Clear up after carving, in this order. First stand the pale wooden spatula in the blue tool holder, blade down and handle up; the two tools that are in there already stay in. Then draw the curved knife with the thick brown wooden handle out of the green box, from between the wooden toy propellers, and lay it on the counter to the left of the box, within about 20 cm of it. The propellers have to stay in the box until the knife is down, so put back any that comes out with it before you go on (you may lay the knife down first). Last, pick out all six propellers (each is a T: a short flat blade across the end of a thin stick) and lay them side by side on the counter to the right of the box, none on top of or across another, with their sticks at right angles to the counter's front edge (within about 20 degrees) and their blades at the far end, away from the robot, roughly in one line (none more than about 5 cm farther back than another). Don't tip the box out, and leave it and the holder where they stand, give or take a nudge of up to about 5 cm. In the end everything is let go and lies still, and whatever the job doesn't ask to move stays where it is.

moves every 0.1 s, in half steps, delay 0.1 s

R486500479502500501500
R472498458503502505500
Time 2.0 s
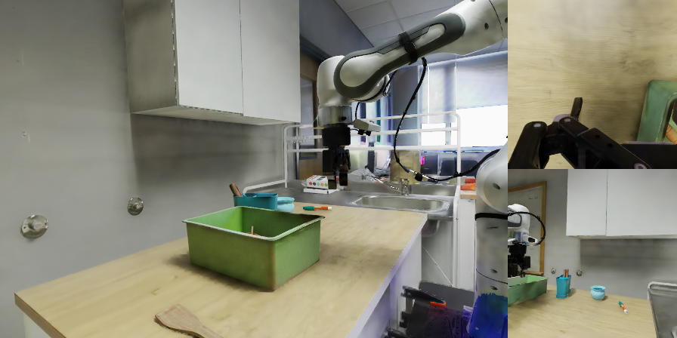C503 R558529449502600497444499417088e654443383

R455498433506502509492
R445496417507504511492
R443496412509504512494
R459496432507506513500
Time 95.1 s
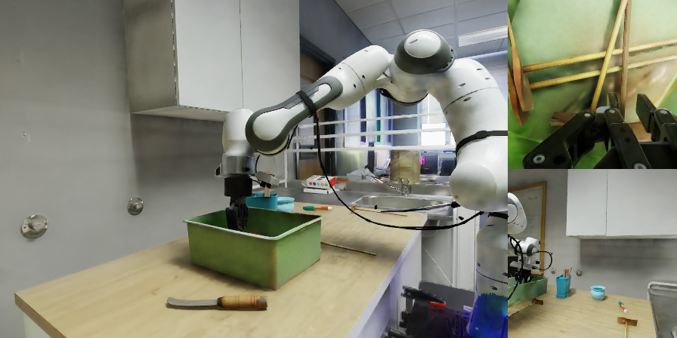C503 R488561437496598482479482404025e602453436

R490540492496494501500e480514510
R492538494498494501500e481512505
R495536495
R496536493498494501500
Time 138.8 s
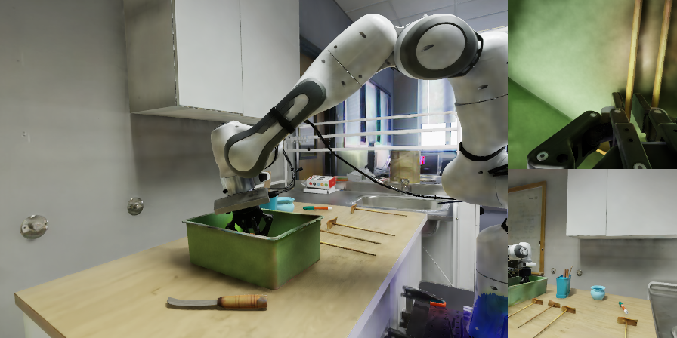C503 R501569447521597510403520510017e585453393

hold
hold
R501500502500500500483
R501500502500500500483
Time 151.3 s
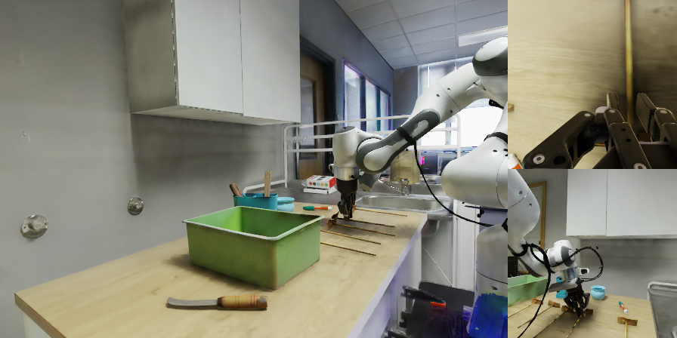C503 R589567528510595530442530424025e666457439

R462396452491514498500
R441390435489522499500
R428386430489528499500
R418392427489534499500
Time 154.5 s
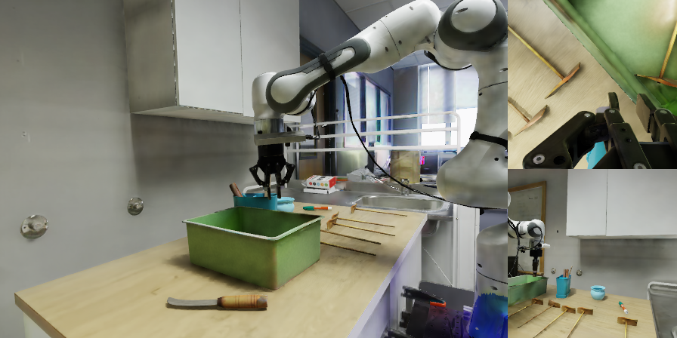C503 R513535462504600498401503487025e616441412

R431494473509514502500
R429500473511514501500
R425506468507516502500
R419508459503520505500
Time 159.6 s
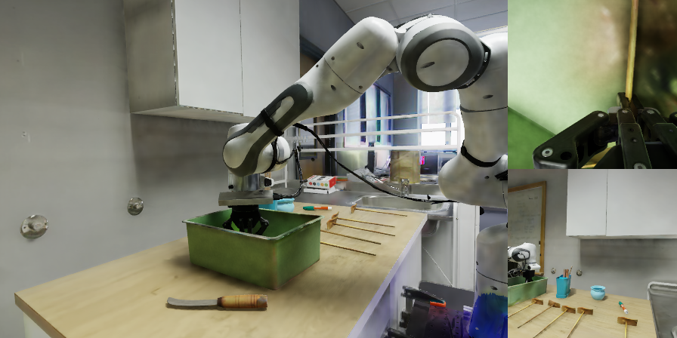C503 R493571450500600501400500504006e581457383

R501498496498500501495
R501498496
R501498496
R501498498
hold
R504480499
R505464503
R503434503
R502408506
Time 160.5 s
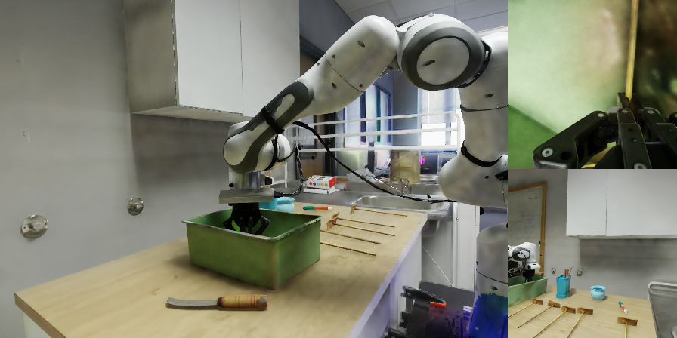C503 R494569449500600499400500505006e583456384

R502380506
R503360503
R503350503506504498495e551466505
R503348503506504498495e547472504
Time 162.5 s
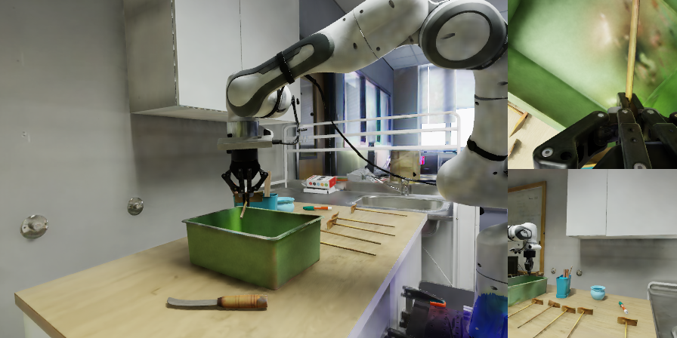C503 R494536450501600501400501505006e593449386

hold
hold
hold
hold
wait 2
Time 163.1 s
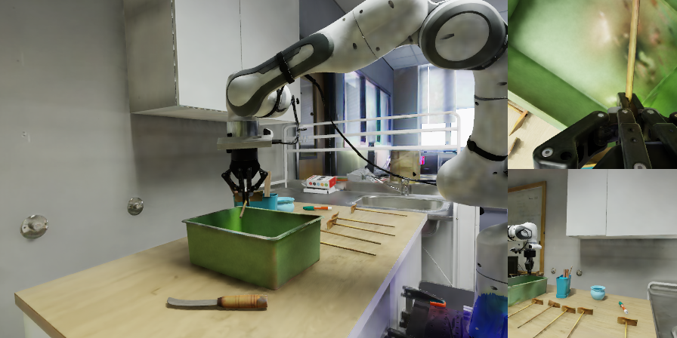C503 R494536451501600501400501505006e594448386

hold
R515486510498496501495
R531470523499492502495
R560444546499484502495
R584422560498476501495
R602414566494472502495
R611422568490468503495
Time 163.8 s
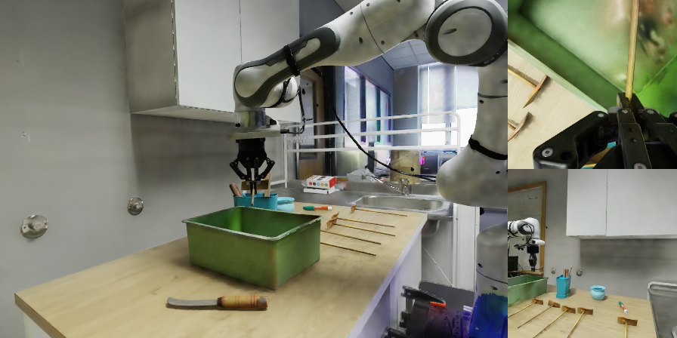C503 R501527459501600505400501500006e598446387

R602450558488470503495
R592476550490472501495
R584494544493474498495
R563508529495478495495
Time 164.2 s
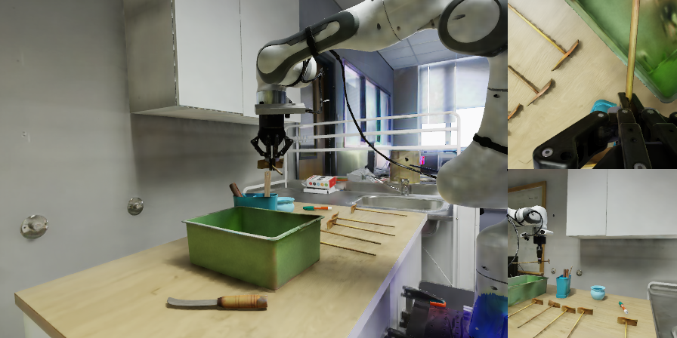C503 R515513471498600503401498489006e607442390

R565510533497480495495
R572510539497480495495
R583506548499478496495
R571510541499482496495
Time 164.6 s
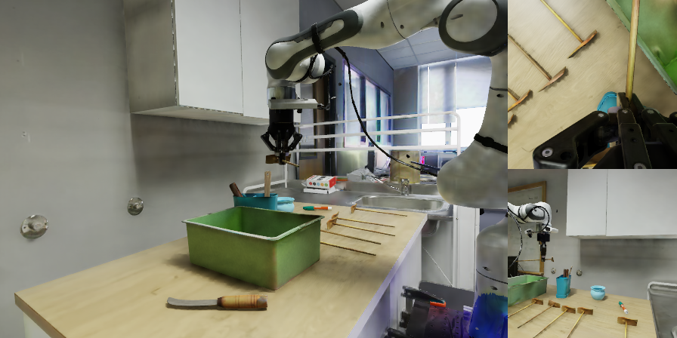C503 R523509477498600501402498481006e609442391

R573516541499482496495
R575520542497482495495
R585520548497480495495
R573524541497482495495
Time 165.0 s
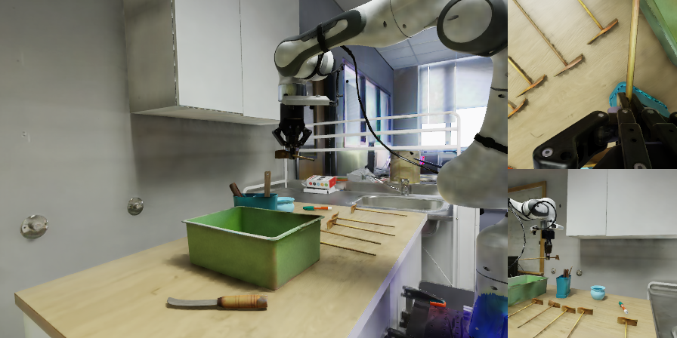C503 R532506484498600502403498474006e610441391

R576528544497482495495
R578534545497482495495
R587536554497480495495
R576538544497482495495
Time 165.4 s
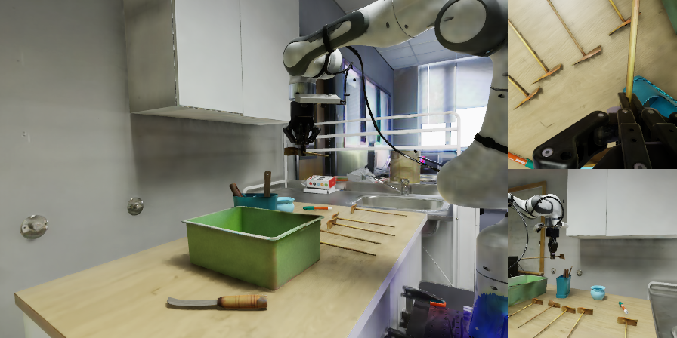C503 R542504492498600502405499468006e612441392

R576540546497482495495e524492529
R577542550495482495495e528492534
R581544555495480497495
R564548545493482498495
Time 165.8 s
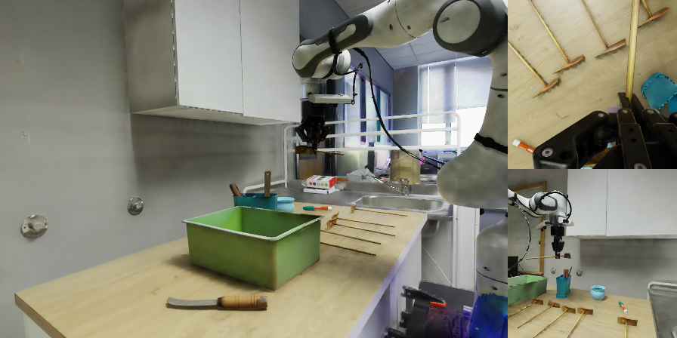C503 R553503499499600503407500462006e613440393

R562554548493480498495
R565560551495478497495
R572562560495476497495
R559560552496480499495
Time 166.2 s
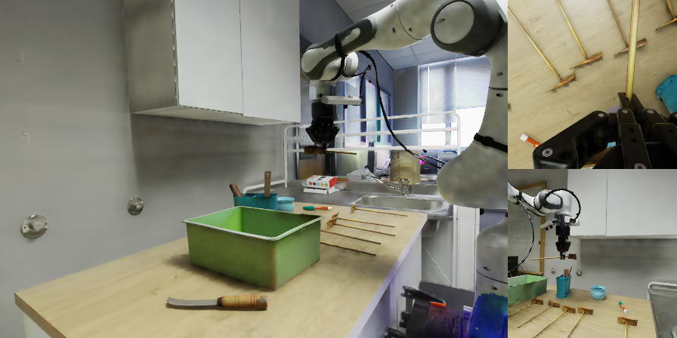C503 R562504506499600502410500456006e615440397

R561568556496480499495
R561574558498478499495
R566580563498476499495
R553578552498480499495
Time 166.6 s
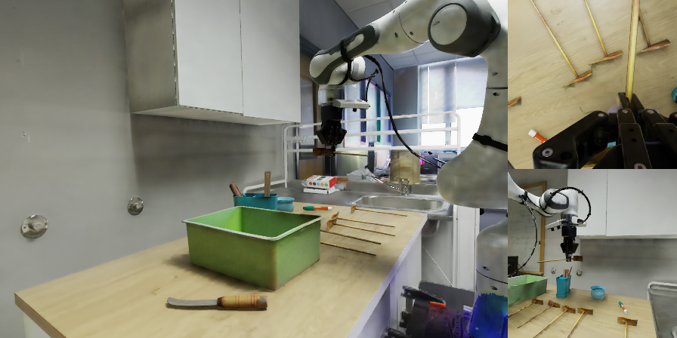C503 R572506513499600502414500449006e617439401

R553586552496480499495
R553594552496478499495
R560602554498476499495
R549594545498480499495
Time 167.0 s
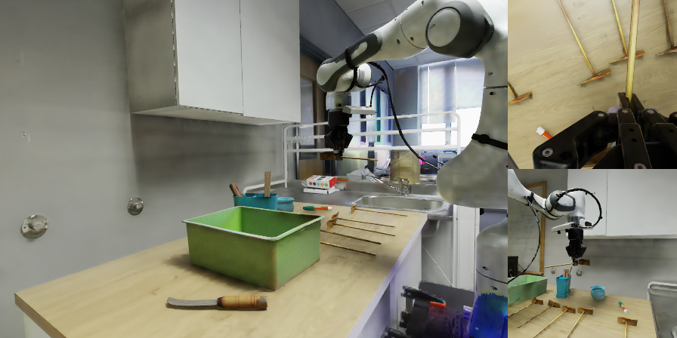C503 R580511521499600502417500444006e620439406

R546602542496480499495
R544608540496478499495
R547618543498476499495
R538610535498480499495
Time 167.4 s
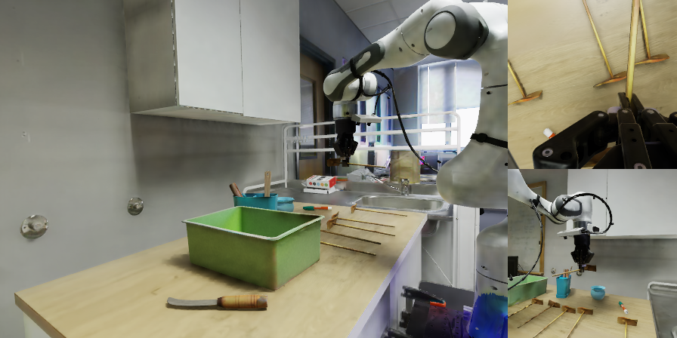C503 R588518527499600502421500438006e623440411

R537616531496480499495
R535620530496478499495
R537628531496476499495
R528618526496478499495
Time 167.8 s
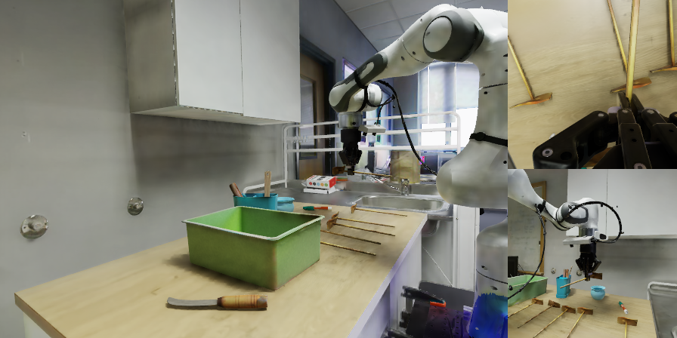C503 R595527533499600502425501433006e626440417

R528622526496478499495
R528624526498478499495
R532632527498476499495
R524620519496478501495
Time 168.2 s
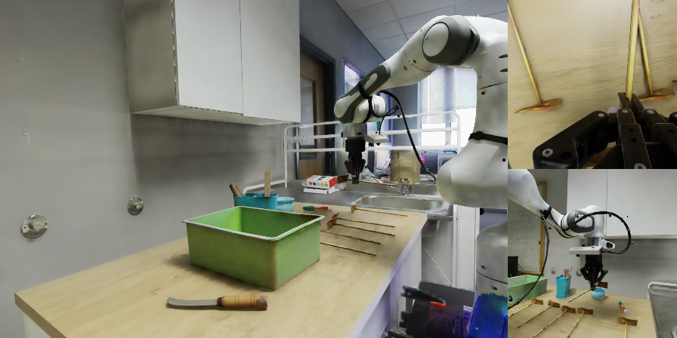C503 R601536538500600502430501429006e629442424

R521626517496478501495
R521628517496478501495
R519630518496478499495
R514624513496478499495e514528560
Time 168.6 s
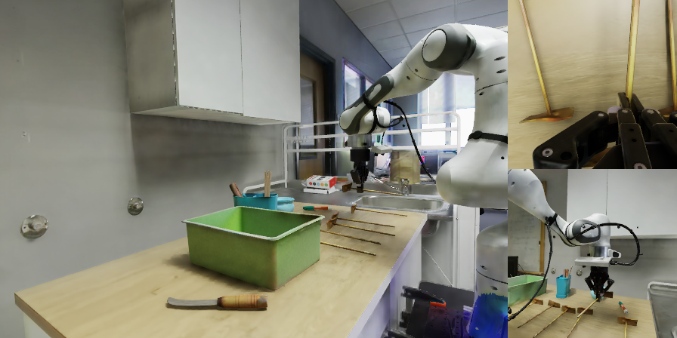C503 R607546543499600502434501425006e633444430

R501618504496482501495e508526554
R489608497496484501495
R478600489496486499495
R477594485498488499495
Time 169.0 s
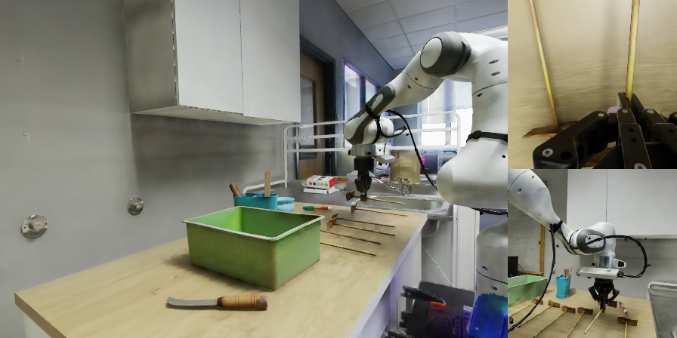C503 R611555546499600502437500423006e635447435

R479590483498488499495
R480588480498490499495
R482586480496490499495
R482584478495490497495
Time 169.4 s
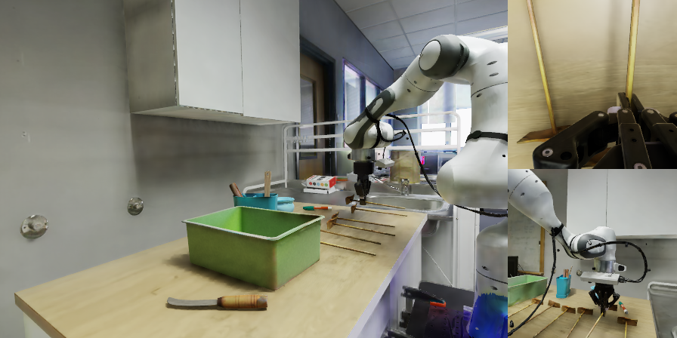C503 R610558547498600502438501422006e635448437

R482582478495490497495
R480580478498490499495
R478576479498492499520
R480572478498492499520
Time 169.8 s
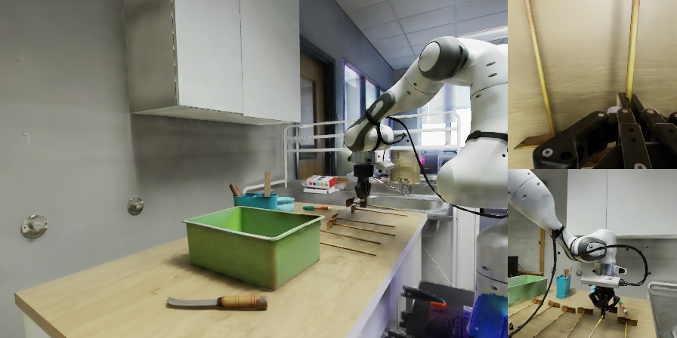C503 R611561547498600502438500422006e636448438

R479568477497492497518
R479566477495492497508
R479566477495492497500
R479566477496492499500
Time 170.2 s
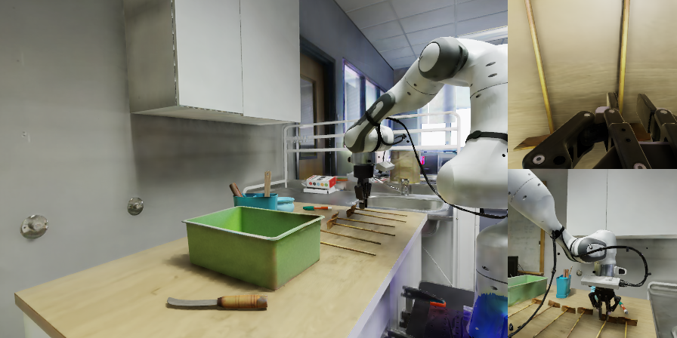C503 R610562547499600502438501421026e636449439

R480558480498494499500
R488540487
R494516493
R500500500
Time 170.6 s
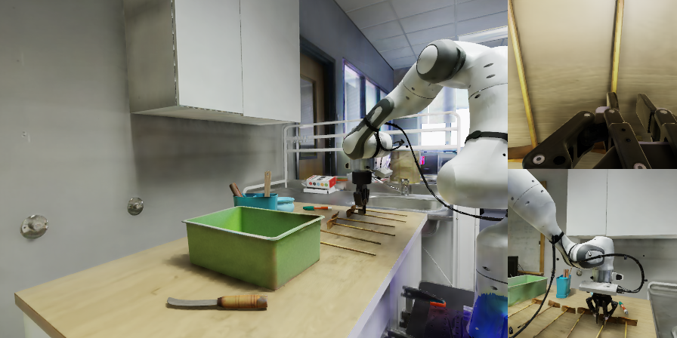C503 R608567545499600501441500419026e636449440

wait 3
R500478500
R500456500
R502416499500500500507
R503380495498500501507
R505352486496500501524
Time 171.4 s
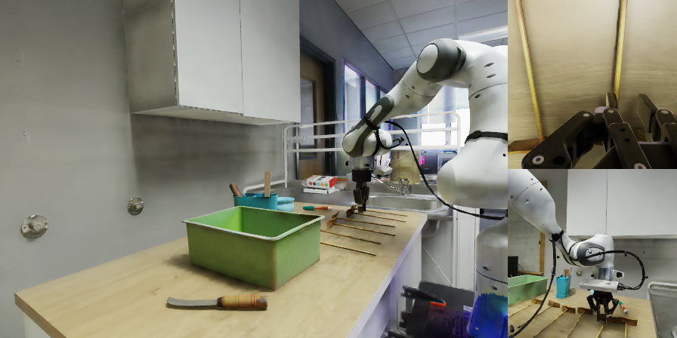C503 R609563546500600502440502420030e635449439

R505336480497498503519
R506334476497496503535
R507338473495496503525
R507344473495496503533
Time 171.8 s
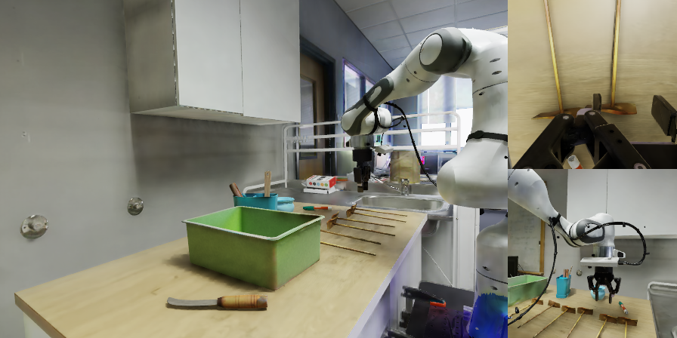C503 R611542546501600503439503421060e632445431

R503348474493496506524
R501392479493494506515
R495436483493494506505
R492472486493494506500
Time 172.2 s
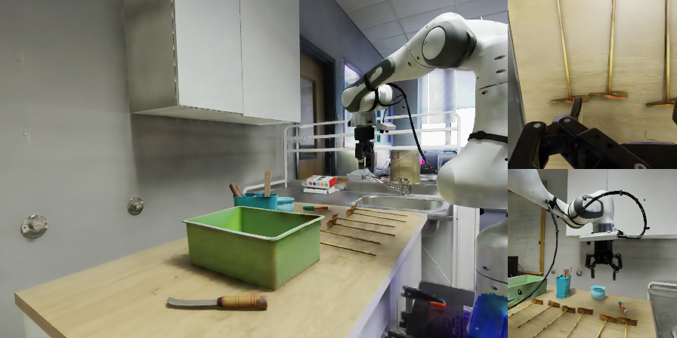C503 R613522545502600503439504421089e631442425

R490490486493494506500
R490494486493494506500
R491494488494494508500
R494492491495496505500
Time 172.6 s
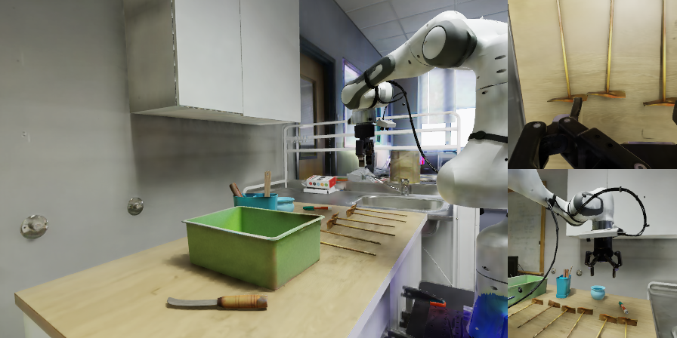C503 R612521544502600502440503420089e630442424

R497492495
R498494499
R498496501
hold
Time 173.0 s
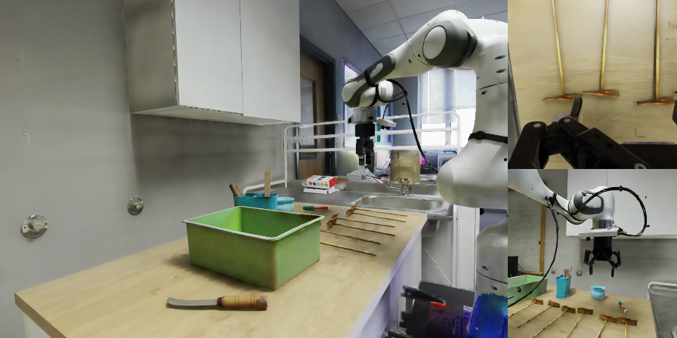C503 R612520543500600500441500419089e631442424

hold
hold
hold
hold
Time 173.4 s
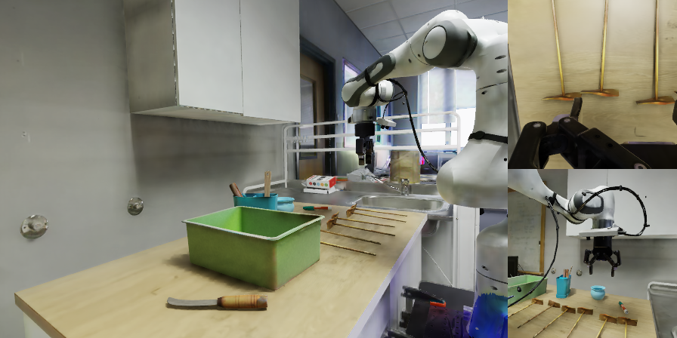C503 R612520543500600500441500419089e631442424

hold
hold
hold
hold
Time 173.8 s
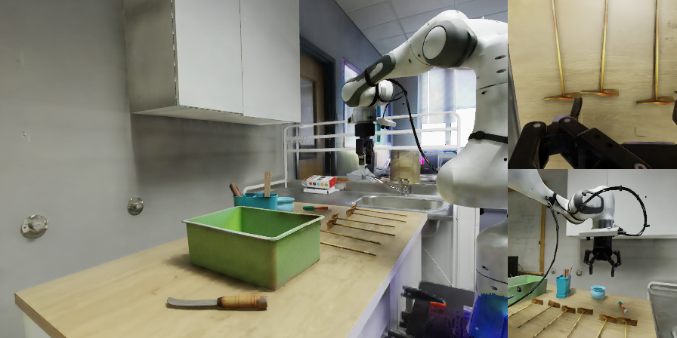C503 R612520543500600500441500419089e631442424

hold
hold
hold
hold
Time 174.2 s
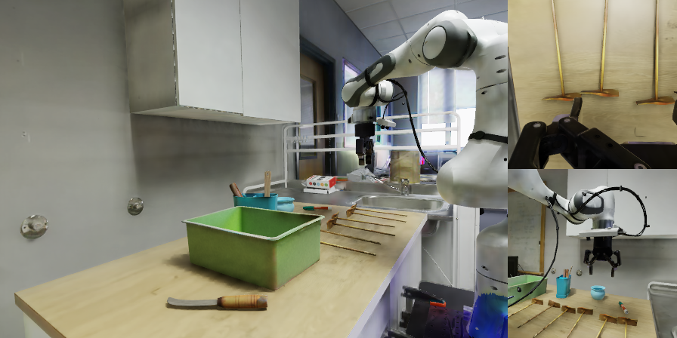C503 R612520543500600500441500419089e631442424

done
